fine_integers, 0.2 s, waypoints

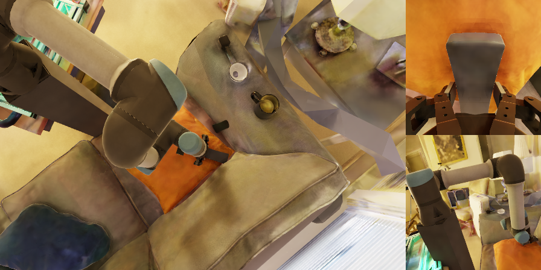R 479 318 146, 12 14 -98, -60 80 4, 49. Camera 571 236 1350, -13 10 -99, 61 79 0
47929,31823,14553,-9280,28274,1423,4917

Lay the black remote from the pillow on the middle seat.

48376,31865,14877,-9254,28151,1468,905
